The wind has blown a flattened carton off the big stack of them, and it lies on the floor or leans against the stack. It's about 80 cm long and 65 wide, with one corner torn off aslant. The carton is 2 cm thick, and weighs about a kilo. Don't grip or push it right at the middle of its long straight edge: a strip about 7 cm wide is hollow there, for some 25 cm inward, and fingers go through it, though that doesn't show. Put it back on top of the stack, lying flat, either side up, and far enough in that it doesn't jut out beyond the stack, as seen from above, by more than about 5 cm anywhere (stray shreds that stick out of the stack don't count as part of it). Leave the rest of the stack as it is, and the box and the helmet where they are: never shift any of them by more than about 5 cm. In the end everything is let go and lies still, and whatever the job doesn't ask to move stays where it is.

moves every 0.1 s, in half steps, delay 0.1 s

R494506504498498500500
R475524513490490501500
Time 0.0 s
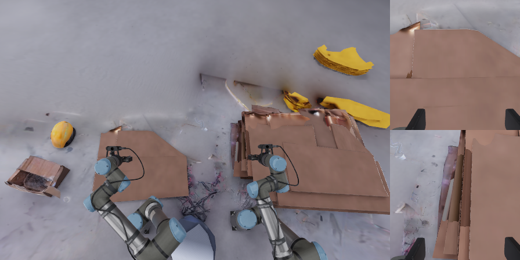C562 R614801365500587548600499502088 L392800361500587549600500501087

R448552529480480503500
R418582541470468506500
R396606546463460510500
R380624545455454517500
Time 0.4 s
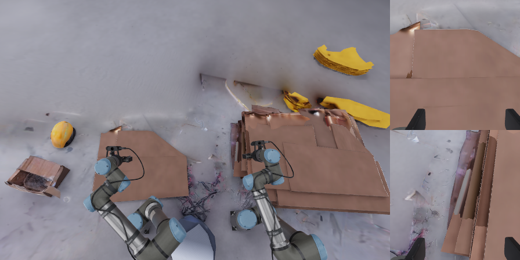C562 R604812370492593535599503517088 L392800361500587549600500501087

R370638541451452523500
R364650534450452529500
R363656526450452533500
R365658518450456539500
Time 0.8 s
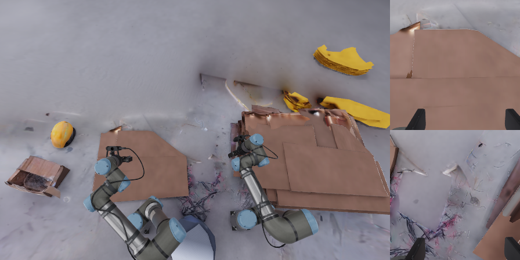C562 R580838377471596499587526541088 L392800361500587549600500501087

R372654511452462543500
R382646505456470544500
R394636502462478544500
R408624499466486542500
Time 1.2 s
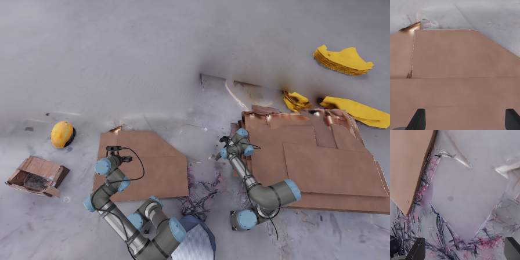C562 R557866378451579464565561546088 L392800361500587549600500501087

R424608498470492538500
R440588499478496531500
R458568498483498523500
R474542499491498515500
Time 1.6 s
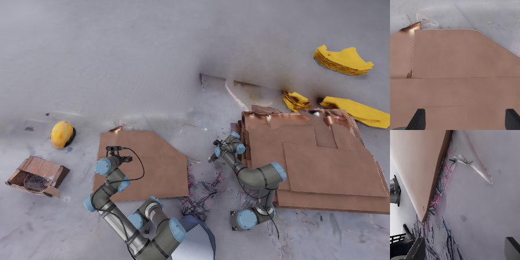C562 R543885378438559449546581537088 L392800361500587549600500501087

R490518501496500506500
R496504500
hold
hold
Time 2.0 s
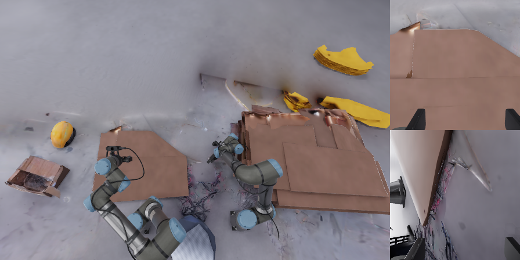C562 R541889378435555447542584534088 L392800361500587549600500501087

hold
L496502502
L486506507498504502500
L469512516496510506500
L451520523495516510500
L436526530493520512500
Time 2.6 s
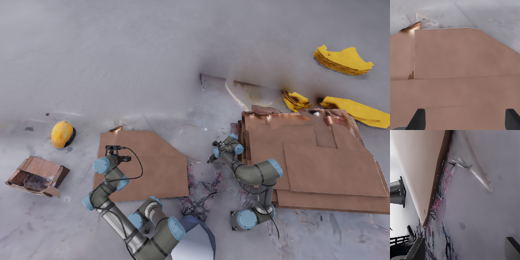C562 R541889378435555447542584534088 L389802362499588548600502497087

L422536534491524515500
L408544539489528517500
L398554540487532519500
L390564540485536519500
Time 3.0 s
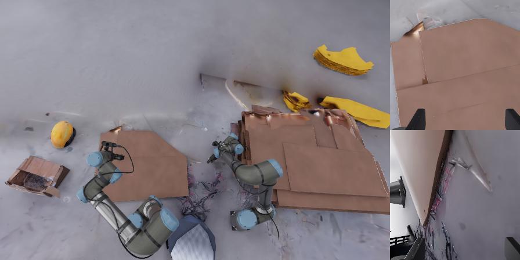C562 R541889378435555447542584534088 L374809369498591542598511481087

L382576539483538519500
L376586537483542517500
L374596533483544517500
L371606529481546515500
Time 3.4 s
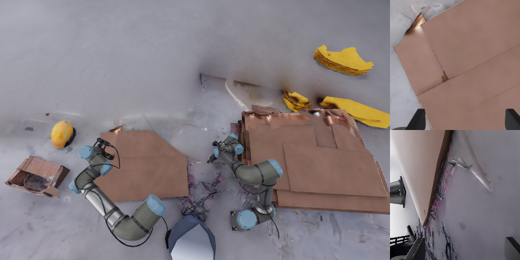C562 R541889378435555447542584534088 L352823376497594533588518455087

L373614523481546515500
L375620517481548513500
L380626511483548511500
L388632504480548509500
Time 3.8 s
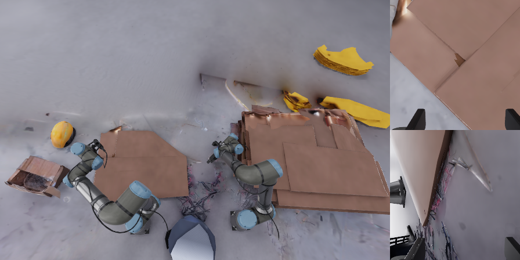C562 R541889378435555447542584534088 L329845380497597522568518429087

L396634498482546507500
L405632493482546507500
L413628489484544505500
L425622484484540503500
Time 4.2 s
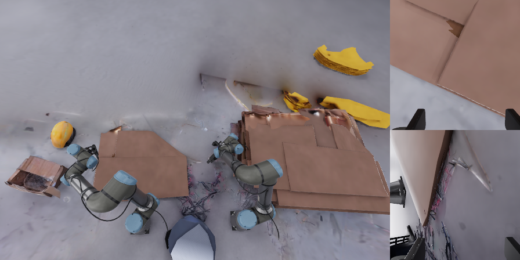C562 R541889378435555447542584534088 L308872379497599511540511409087

L435614482486536501500
L447602481488532501500
L455588484490528501500
L465572486492522500500
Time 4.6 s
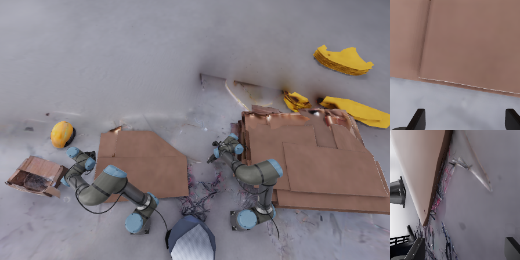C562 R541889378435555447542584534088 L299890376498600504521504402087

L475554489494518498500
L486532493498510498500
L492514496
L498504500
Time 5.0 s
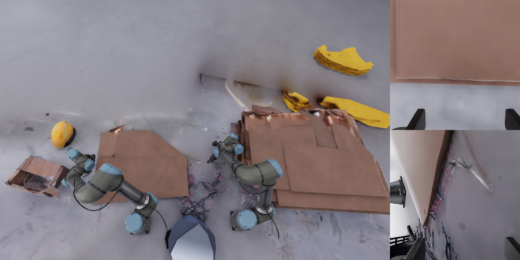C562 R541889378435555447542584534088 L295899374499600501512501401087

hold
hold
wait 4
R502504502500500500478 L502506500
R504510502500500500478 L504512500500502500500
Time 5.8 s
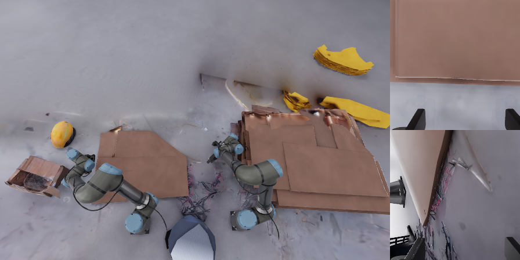C562 R541889378435555447542584534088 L295899374499600501512501401087

R506512502500500500478 L504514500
R506514502500500500493 L504514500
R506512502 L504512500
R504512502 L504512500
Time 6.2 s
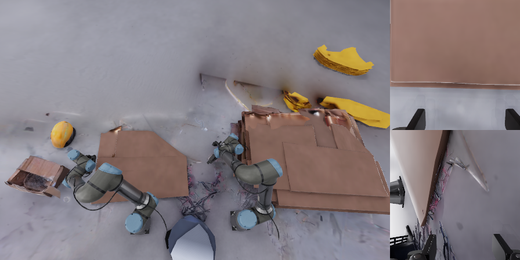C562 R541890378435554447542584535066 L295902374499600501511501401087

R504510502 L504510500500502500500
R504510502 L502508500
R504510502 L502508500
R504510502 L502506500
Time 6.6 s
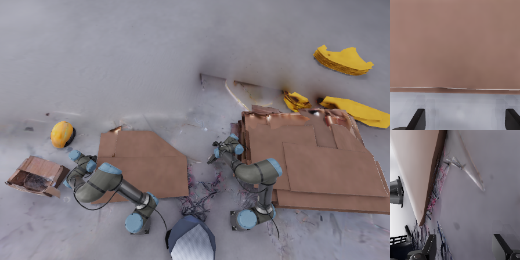C562 R542892378435554447542584535066 L296903374499600501510501400087

R504508502 L502506500
R504508502 L502506500
R502508502 L502506500
R502508502 L502506500
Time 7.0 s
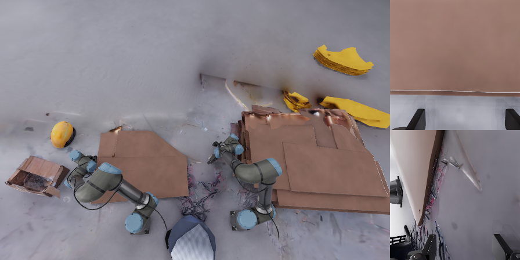C562 R542893379435554447542584534066 L296904374499600501510501400087

R502506502 L502504500500502500500
R504506502 L502506500
R504506502 L502504500
R502506502 L500506500
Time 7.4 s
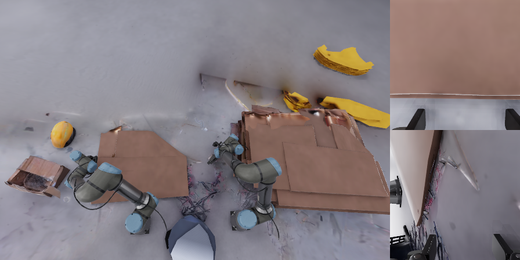C562 R543894379435554447542584534066 L297905374499600501509501400087

R502506502 L500504500
R502506502 L502506500
R502506502 L502504500
R502504502 L502504500
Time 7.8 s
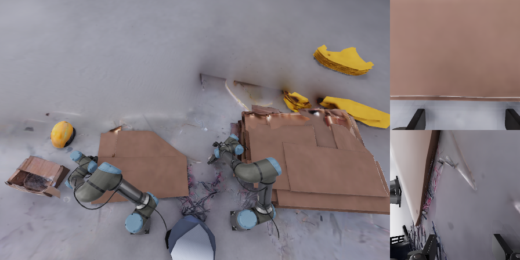C562 R543894379435554447542584534066 L297906374499600501509501400087

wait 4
L500502500
L502502500
L504504500
L506504500
L506504500
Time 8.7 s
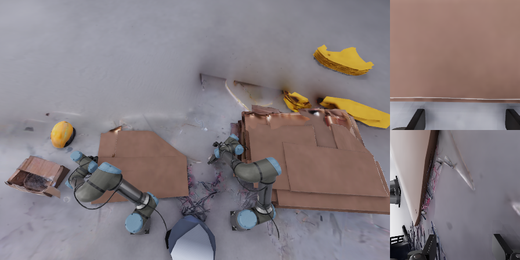C562 R543895379435554447542584534066 L297907374499600501509501400088

L506504500
L500500500
hold
hold
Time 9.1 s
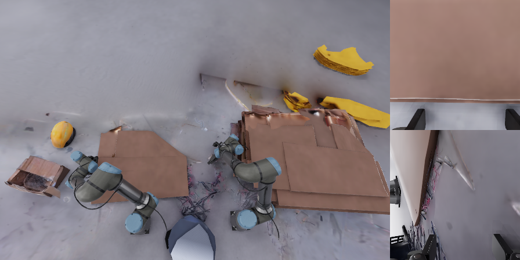C562 R543895379435554447542584534066 L297907374499600501509501400088

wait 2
L510498499
L520496501500502502500
L532496498
L532496496500498502500
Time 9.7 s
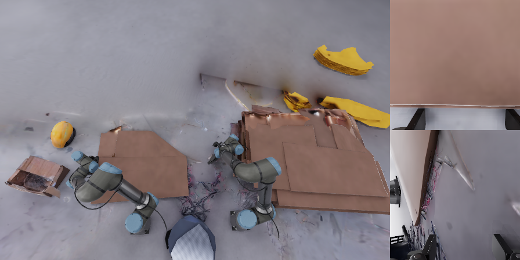C562 R543895379435554447542584534066 L299907374499600501508501400088

L532496494
L532496494
L532496494500498500500
L532496494
